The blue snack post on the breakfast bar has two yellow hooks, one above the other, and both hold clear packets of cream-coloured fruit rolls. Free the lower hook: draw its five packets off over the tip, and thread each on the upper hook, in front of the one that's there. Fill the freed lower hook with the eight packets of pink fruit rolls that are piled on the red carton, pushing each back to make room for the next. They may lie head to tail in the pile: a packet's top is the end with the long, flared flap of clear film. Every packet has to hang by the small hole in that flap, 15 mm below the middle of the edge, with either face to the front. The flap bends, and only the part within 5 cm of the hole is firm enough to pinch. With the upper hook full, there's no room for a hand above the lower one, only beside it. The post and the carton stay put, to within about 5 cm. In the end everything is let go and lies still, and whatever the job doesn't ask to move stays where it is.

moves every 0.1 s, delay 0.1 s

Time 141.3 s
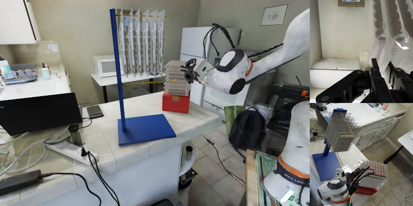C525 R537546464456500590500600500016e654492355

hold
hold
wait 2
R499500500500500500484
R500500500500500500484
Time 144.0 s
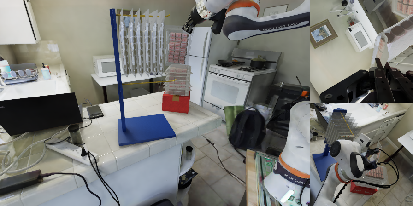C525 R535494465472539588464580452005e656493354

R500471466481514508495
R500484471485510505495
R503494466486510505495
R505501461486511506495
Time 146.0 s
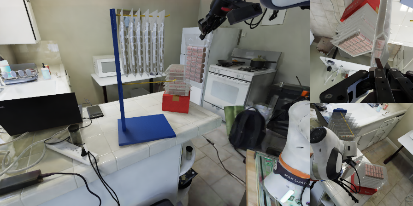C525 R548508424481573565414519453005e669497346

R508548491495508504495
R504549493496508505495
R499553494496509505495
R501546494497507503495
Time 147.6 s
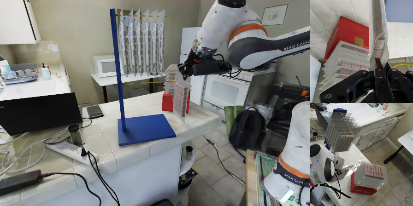C525 R533550423482577561403498474005e658494345

R495506501502502498495
R495504502502502498495
R495504502502502498495
R495504503501502498495
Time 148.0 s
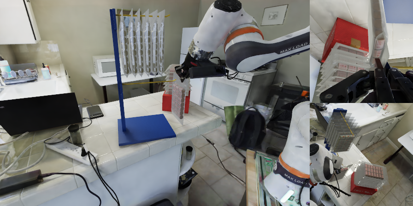C525 R531552422482577562403498475005e655493345

R495504503501502498495
R497503503501502498495
R500502503502502498495
R502501503502502498495
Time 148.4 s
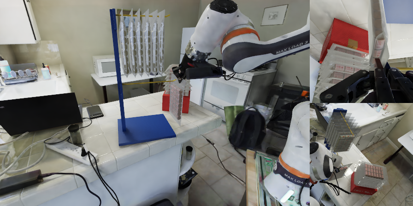C525 R528553422482577561403497476005e653493346

R504501504502501498495
R505501504502501498495
R506501504502501497495
R505501503
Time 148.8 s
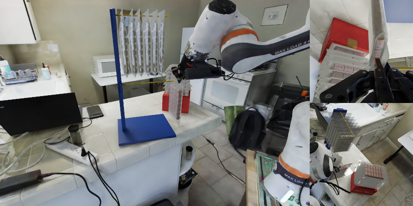C525 R528553423483576562403498476005e652493346

R505502501
R504501500
R504501500
R504500500
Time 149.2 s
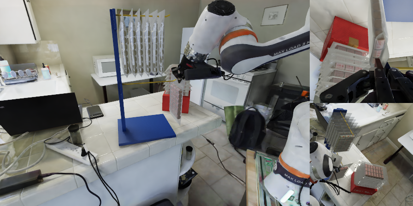C525 R528553423484576563403499476005e652493345

R503500500
R502500499
hold
hold
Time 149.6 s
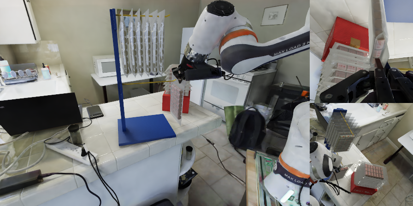C525 R529554423485576563403500477005e652493345

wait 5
R499499499
R497498499
R495498498
R492499497
R490500497
R488502497
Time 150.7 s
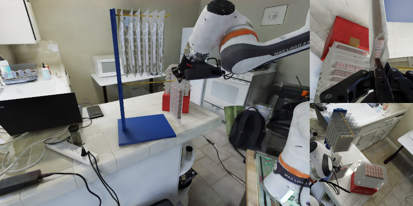C525 R528553423485576563403500476005e651493345

R486504498
R485506498
R485507499
R485507499
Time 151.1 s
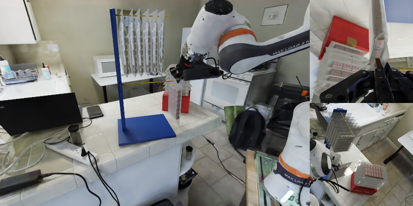C525 R526553422484576563403501475005e650492346

R486507499
R487506500499503502495
R488505500499503502495
R488504500499503502495
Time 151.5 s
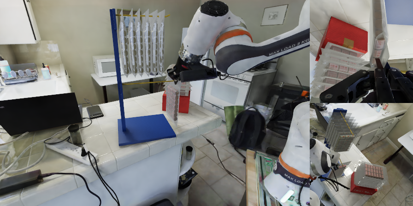C525 R523554421484576563403501474005e648492347

R490504500499503502495
R491503500500503502495
R493503501
R495503501
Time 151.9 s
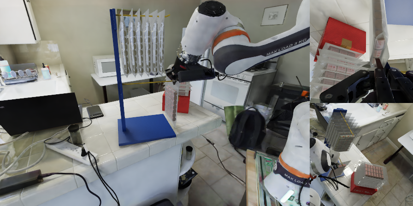C525 R521554421484576563403501475005e646491348

R496503501
R496503501
R496503501
R497502501
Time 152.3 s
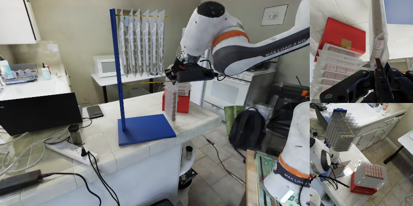C525 R521555421484576563403500476005e646491348

R498501501
hold
hold
hold
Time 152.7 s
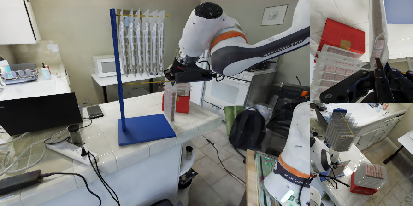C525 R520555421485576563403499477005e644491349

hold
R501500500500499500514
R501500500500499500511
R501500500500499500510
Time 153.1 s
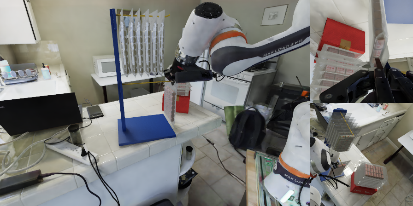C525 R520555421485576563403499477015e644491349

R502502499
R503504499
R503504499
R503504499
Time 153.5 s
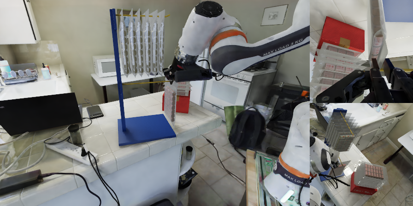C525 R519554421484576563403499477016e644491349

R503504499
R503504499
R502503499
R502502499
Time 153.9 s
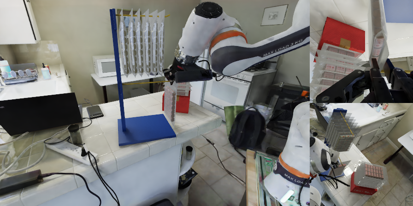C525 R520555421485576563403500477016e644491349

hold
R501500499502500501500
R500499499505500502500
R499499500511500503500
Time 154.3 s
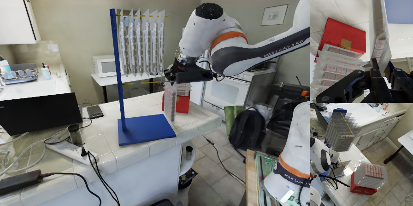C525 R521555421485576564403500477016e645491348

R498500500517500505500
R498501499522501507500
R498502498524501509500
R499501498524500509500
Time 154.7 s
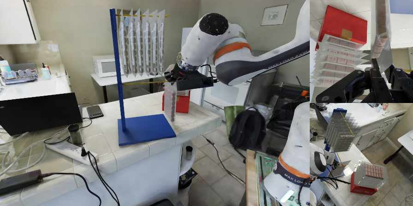C525 R521555421483564575403503476016e646492345

R499500499524500510500
R498499499524500510500
R498498499524500510500
R498497499524500510500
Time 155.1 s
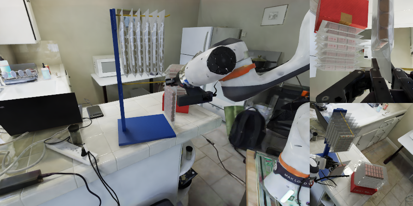C525 R521556421479542588403503476016e645492341

R498495499525501510500
R497495499524500510500
R494496498524500510500
R492497499519499509500
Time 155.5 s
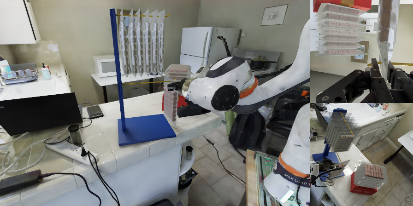C525 R523555421478516596403504477016e643493338

R490499499514499508500
R489499499508499507500
R489498499504499506500
R489497498502499505484
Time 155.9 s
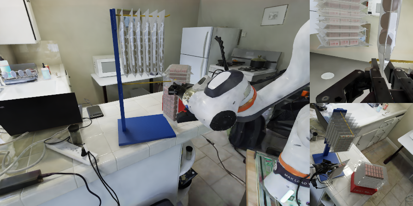C525 R523556421478502597403504478016e639493339

R489496498501498505484
R489496498501498505487
R490497499501499504495
R491497499501499502495
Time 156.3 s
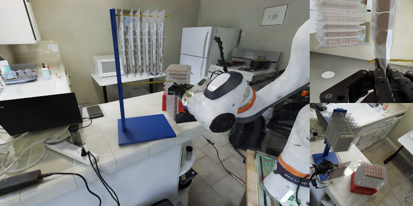C525 R522556421477500597403501477005e638492340

R492496499500500501495
R494496500
R497496500
R500497500
